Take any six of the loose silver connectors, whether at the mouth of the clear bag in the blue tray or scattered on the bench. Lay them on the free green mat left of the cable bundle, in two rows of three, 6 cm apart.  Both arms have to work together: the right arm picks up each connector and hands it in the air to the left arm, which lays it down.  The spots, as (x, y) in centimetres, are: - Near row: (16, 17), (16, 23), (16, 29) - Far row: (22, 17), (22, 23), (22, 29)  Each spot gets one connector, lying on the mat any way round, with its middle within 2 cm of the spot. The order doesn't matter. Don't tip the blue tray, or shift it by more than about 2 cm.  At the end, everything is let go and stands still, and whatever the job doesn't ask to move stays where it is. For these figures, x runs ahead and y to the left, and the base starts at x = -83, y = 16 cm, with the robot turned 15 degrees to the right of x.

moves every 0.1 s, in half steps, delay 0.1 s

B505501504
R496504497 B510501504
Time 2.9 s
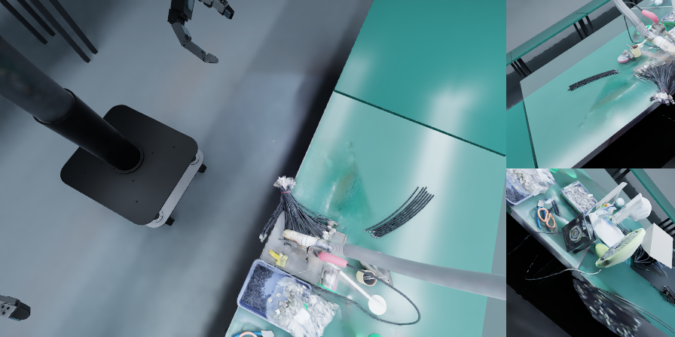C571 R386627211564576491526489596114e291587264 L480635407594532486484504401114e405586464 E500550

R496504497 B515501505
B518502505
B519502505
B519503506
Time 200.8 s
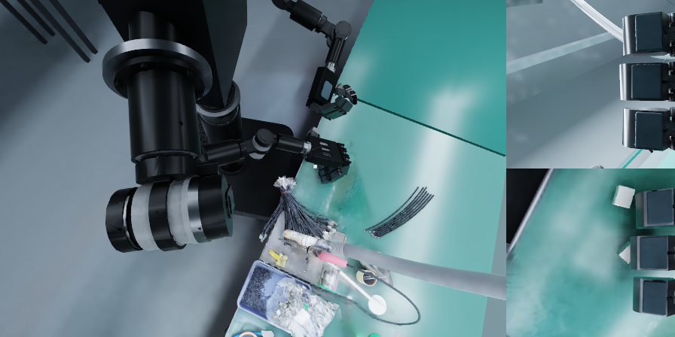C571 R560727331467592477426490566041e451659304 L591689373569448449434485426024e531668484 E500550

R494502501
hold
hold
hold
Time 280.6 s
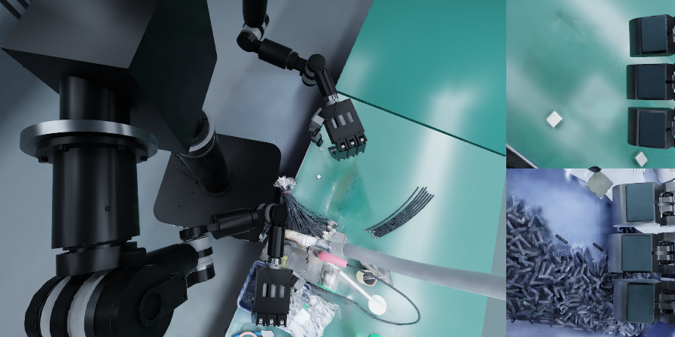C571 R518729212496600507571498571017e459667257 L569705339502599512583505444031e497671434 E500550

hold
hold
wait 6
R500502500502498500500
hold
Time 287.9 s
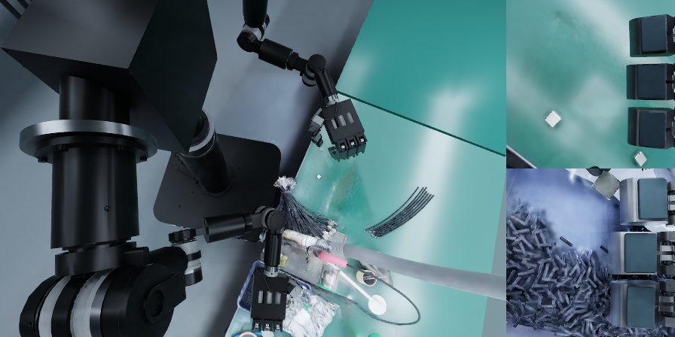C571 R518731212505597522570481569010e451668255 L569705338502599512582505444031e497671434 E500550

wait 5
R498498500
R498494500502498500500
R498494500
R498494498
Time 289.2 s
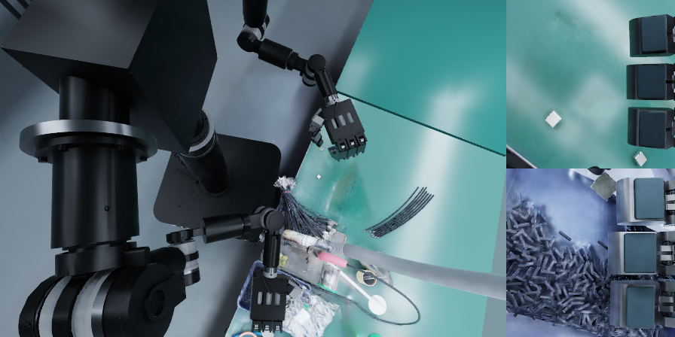C571 R517730212504597523569480570010e450669255 L569705338502599512582505444031e497671434 E500550

R500500500
hold
hold
hold
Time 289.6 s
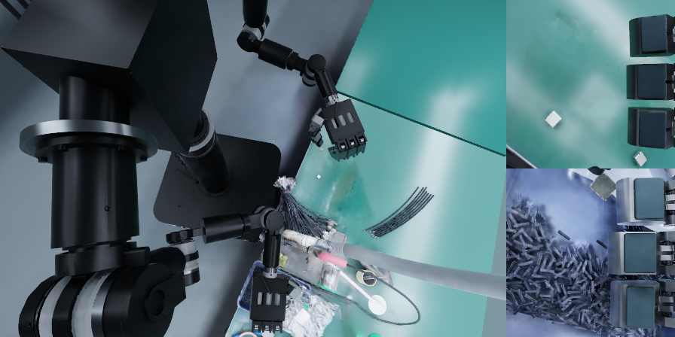C571 R517729212504597523569481570010e450669255 L569705338502599512582505444031e497671434 E500550

hold
R500492500
R500484500
R489484488481498514500
R479488478463494526500
R489490486459494527500
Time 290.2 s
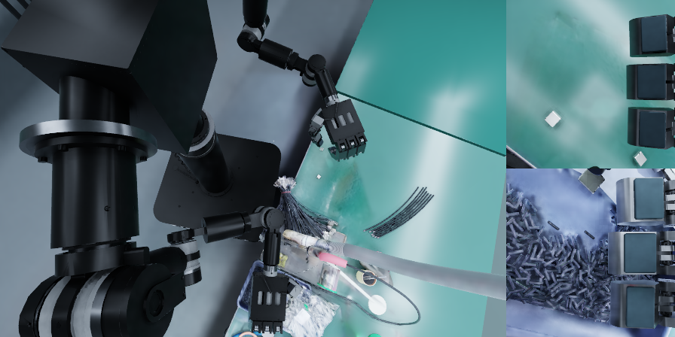C571 R515727210496599514569493572010e452668256 L569705338502599512582505444031e497671434 E500550

R499490496457494528500
R504492501477496515500
R504496501
hold
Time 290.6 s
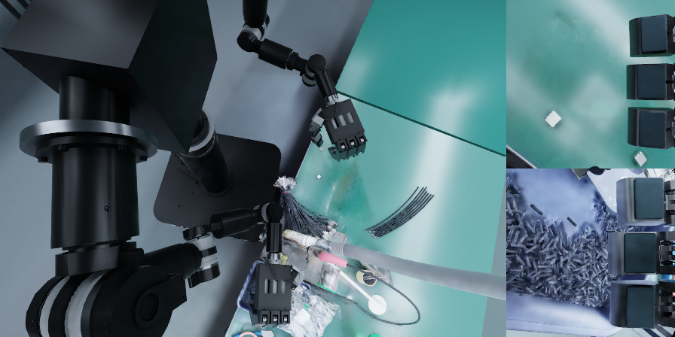C571 R514725209481598491566520573010e461667258 L569705338502599512583505444031e497671434 E500550

hold
hold
hold
R500502500
R500502498
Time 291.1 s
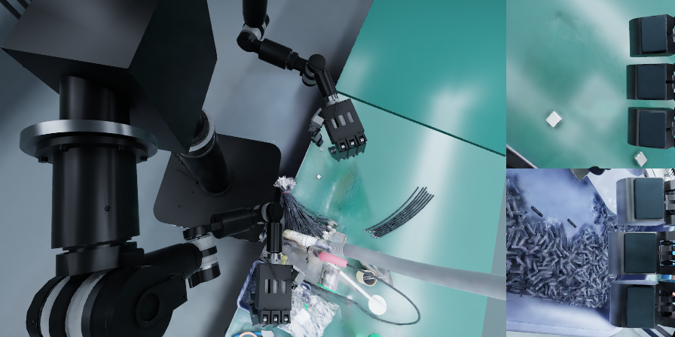C571 R515725209481598491566519573010e461667258 L569705339502599512583505444031e497671434 E500550

R500502498
R500506500
hold
hold
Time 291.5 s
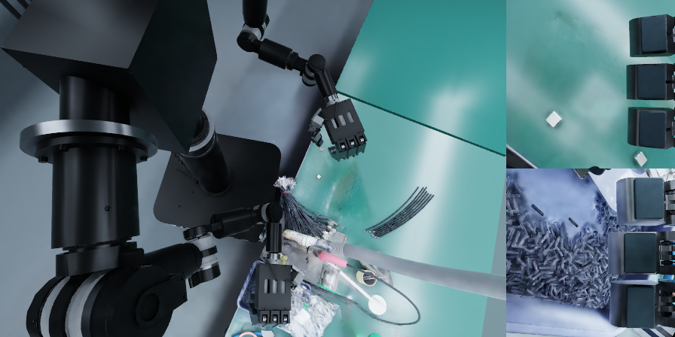C571 R514726209481598491566519573010e462667258 L569705339502599512583505444031e497671434 E500550

hold
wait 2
R500500500498500500500
hold
R500500500
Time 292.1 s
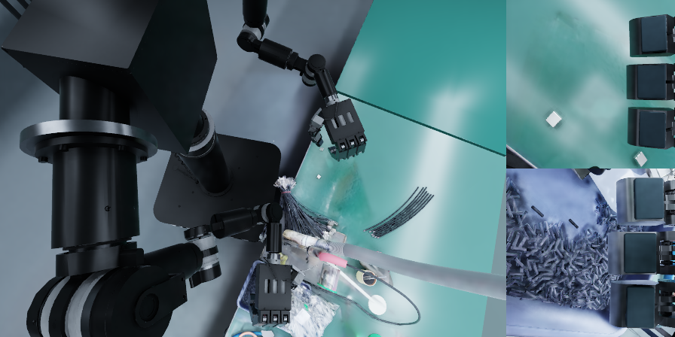C571 R514726209481598490566520573010e462667258 L569705339502599512583505444031e497671434 E500550

R498502500
hold
R500502500
hold
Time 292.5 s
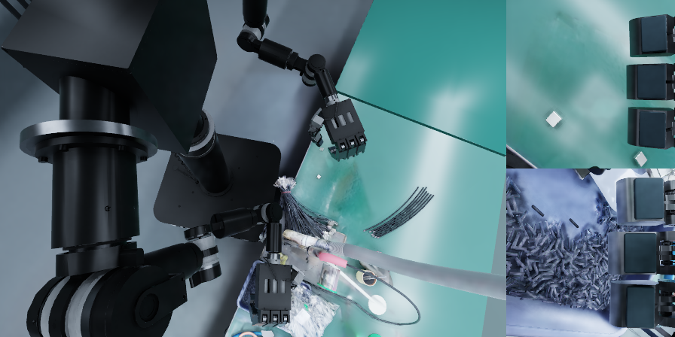C571 R514727209481598490565520573010e462667258 L569705339502599512583505444031e497671434 E500550

R500502500
hold
R500504500
hold
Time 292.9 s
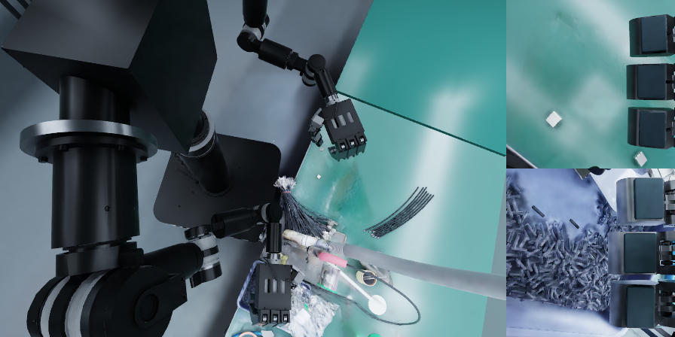C571 R514727209481598490565520573010e463666258 L569705339502599512583505444031e497671434 E500550

hold
R498502500
R498504500
hold
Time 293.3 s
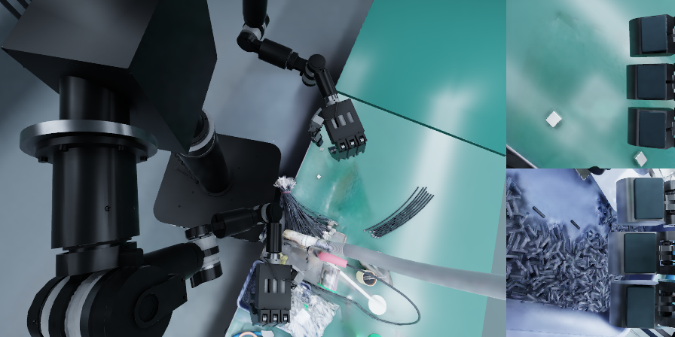C571 R514727209481598490566520573009e463666258 L569705339502599512583505444031e497671434 E500550

hold
R500502500
hold
R500502500
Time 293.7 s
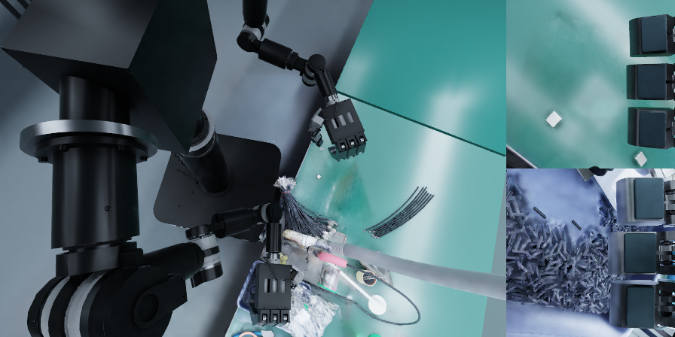C571 R514728209482598490566520573009e463666258 L569705339502599512583505444031e497671434 E500550

hold
hold
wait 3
R500492500
R502484500
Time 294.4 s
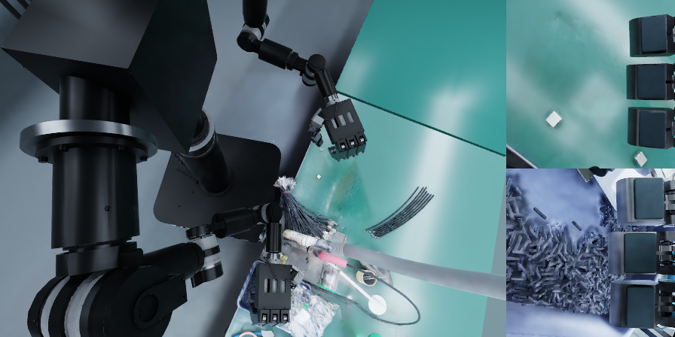C571 R514727209481598490566520573009e464666258 L569705339502599512583505444031e497671434 E500550

R510492516
R515500534
R511500522
R503500505
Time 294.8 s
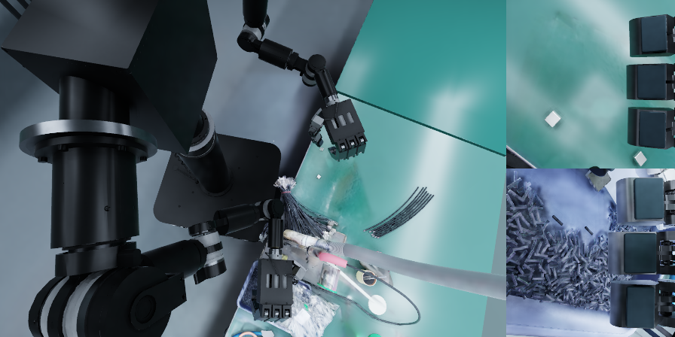C571 R517726214481598490566520573009e465665260 L569705338502599512582505444031e497671434 E500550

hold
hold
hold
hold
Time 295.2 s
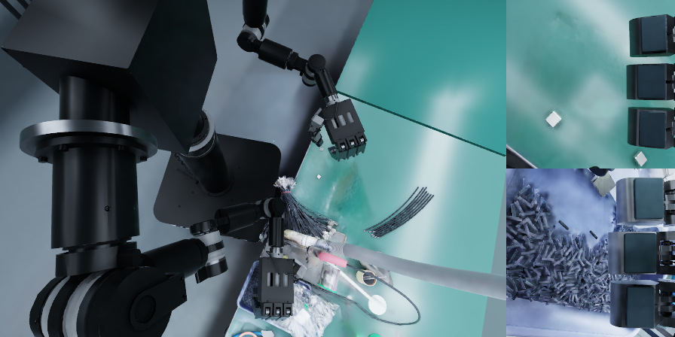C571 R516727214481598490565520573009e466665261 L569705339502599512583505444031e497671434 E500550

R500500500502500500500
R500502500
R500504498
R500504500
hold
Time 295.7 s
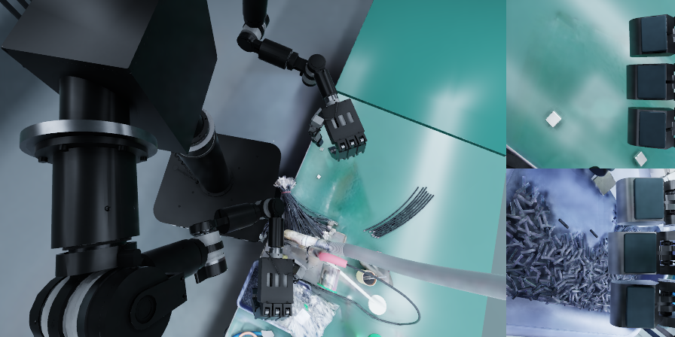C571 R516727213481598491566520573009e466665260 L569705339502599512583505444031e497671434 E500550

hold
hold
hold
R500504500
R500506500
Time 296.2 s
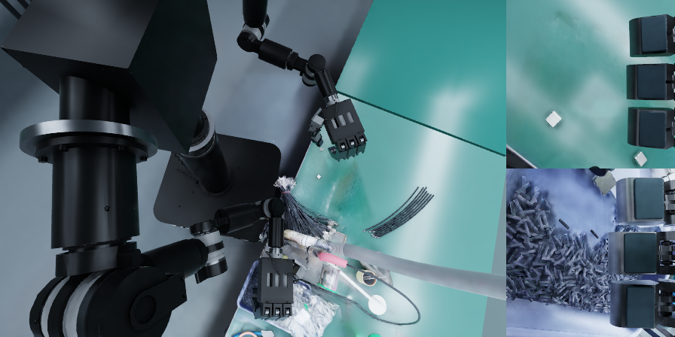C571 R516727213481598491566520573009e466665260 L569705339502599512583505444031e497671434 E500550

R500504500500498498500
hold
hold
R500502500
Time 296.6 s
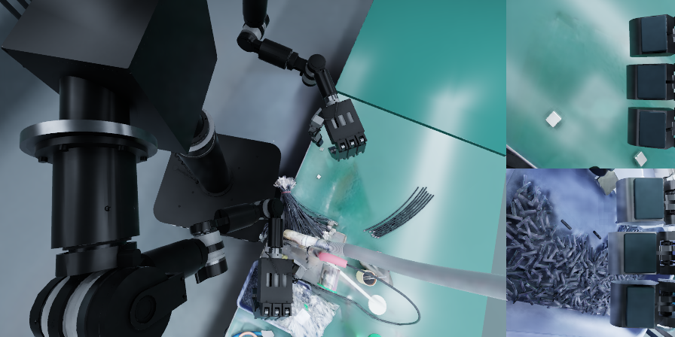C571 R516728213482598491565519573009e466665260 L569705339502599512583505444031e497671434 E500550

hold
hold
R500502500
hold
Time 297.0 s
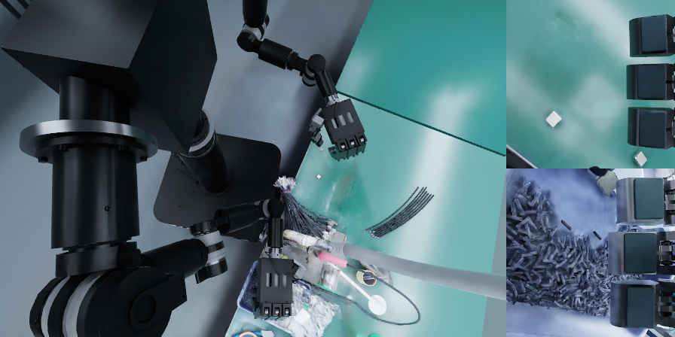C571 R516728213482598491565519573009e466665261 L569705339502599512583505444031e497671434 E500550

R500502500
R500504500
hold
hold
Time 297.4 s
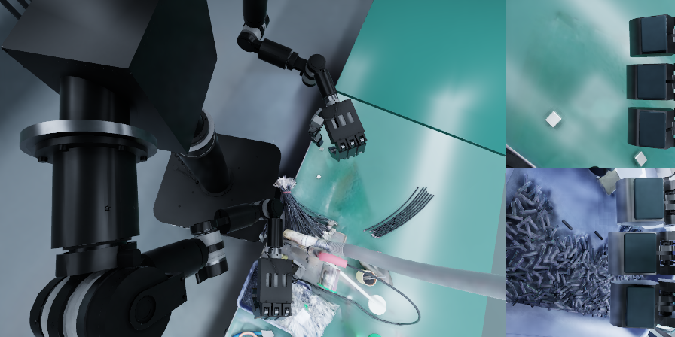C571 R516729213482598490565519573009e467665261 L569705339502599512583505444031e497671434 E500550

R500502500
hold
R500502500
R500504500
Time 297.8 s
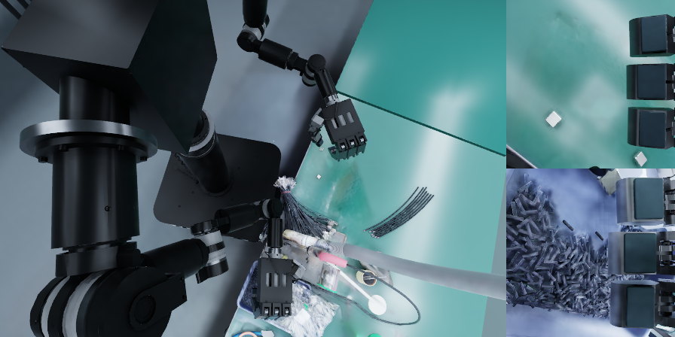C571 R516729213482598490565519573009e467664261 L569705339502599512583505444031e497671434 E500550

hold
hold
hold
hold
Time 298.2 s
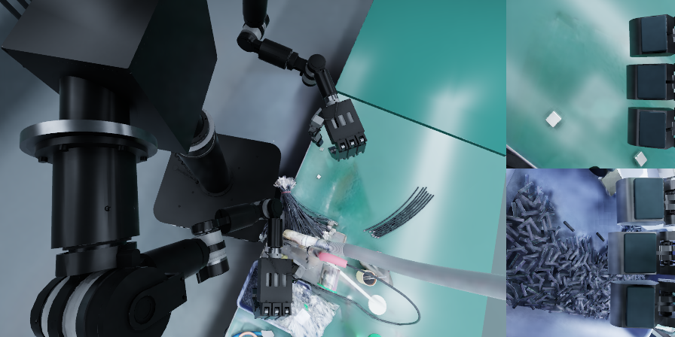C571 R516729213482598490565519573009e467664261 L569705339502599512583505444031e497671434 E500550

hold
R500498500
R500496500
hold
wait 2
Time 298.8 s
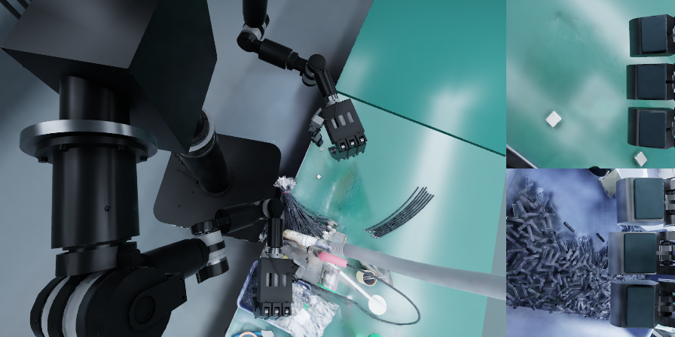C571 R516729213483598491565519573009e467664261 L569705339502599512583505444031e497671434 E500550

hold
R500494500
R500488500498502502500
R505492495
R512500489
R509502494
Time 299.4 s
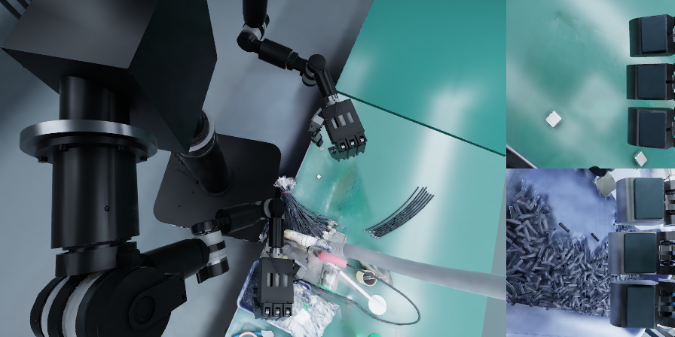C571 R517728213481598490566520573009e467664261 L569705338502599512583505444031e497671434 E500550

R502504500
R500506500
R500506500
hold
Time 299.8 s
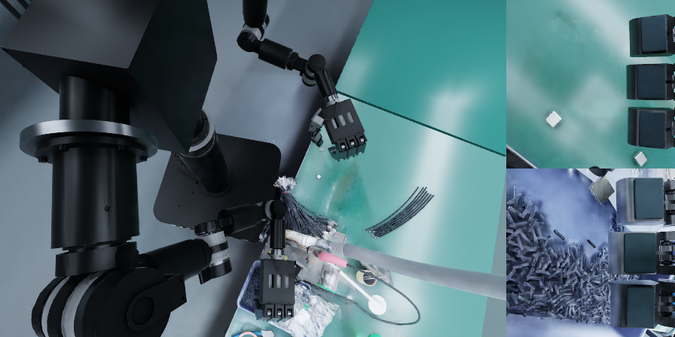C571 R518728212482598490566520573009e469664260 L569705338502599512583505444031e497671434 E500550

hold
hold
hold
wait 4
R500498500515500493500
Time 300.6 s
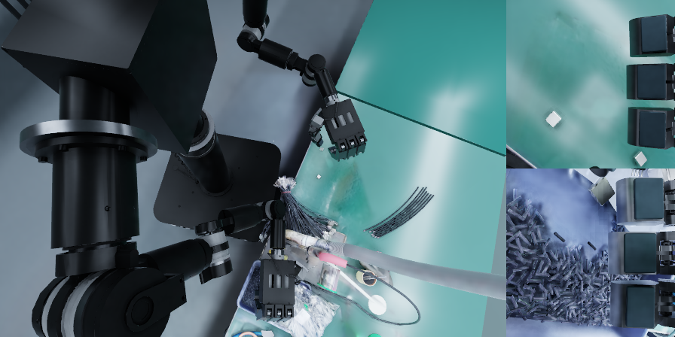C571 R518729212482598490566520573009e467664260 L569705338502599512583505444031e497671434 E500550

R500496500525500484500
R495498497514500489500
R496500499
R498504500
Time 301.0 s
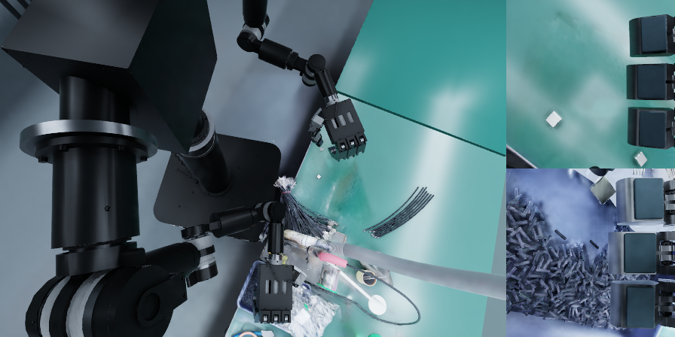C571 R517728212488599501567507574009e460667258 L569705338502599512583505444031e497671434 E500550

R500508500
R500508500
R500508500
R500504500
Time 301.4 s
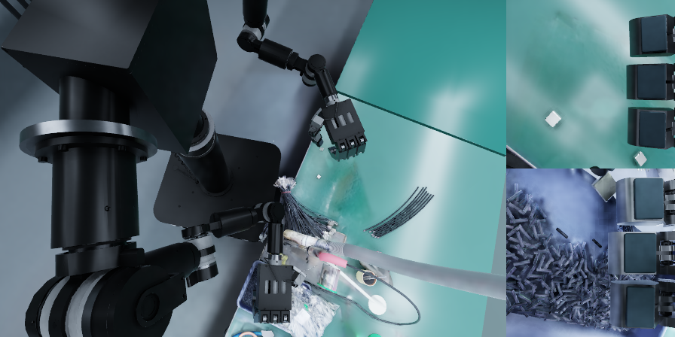C571 R517730212488599501567507574009e460667258 L569705338502599512582505444031e497671434 E500550

hold
hold
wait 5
R500492500
R500484500
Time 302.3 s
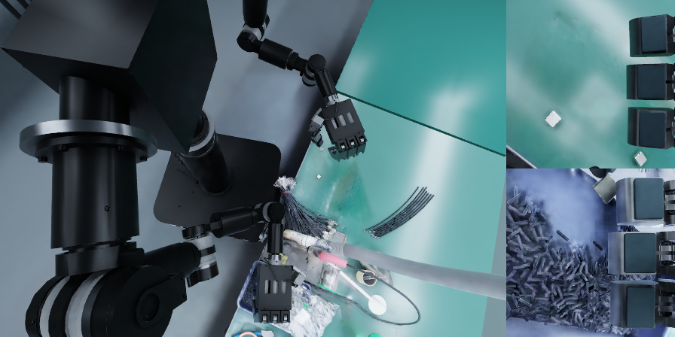C571 R517729212488599501567507574009e460667258 L569705338502599512582505444031e497671434 E500550

R485490514
R467498526
R477504517
R495508505
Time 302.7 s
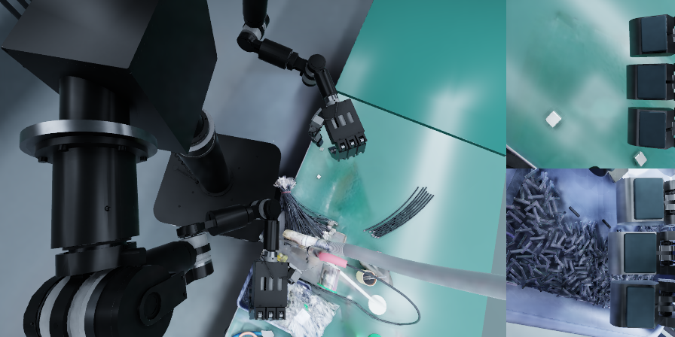C571 R513729215488599501567507574009e457667259 L569705338502599512582505444031e497671434 E500550

R502508500
R500508500
R500506500
hold
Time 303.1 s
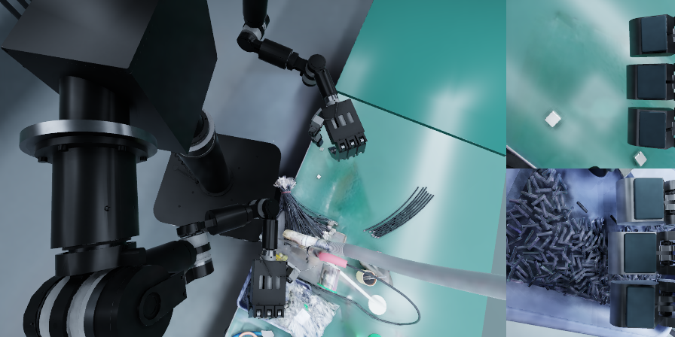C571 R513730215489599501567507574009e457667260 L569705338502599512582505444031e497671434 E500550

hold
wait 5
R502490500
R504480499500498502500
R517466492502488500512
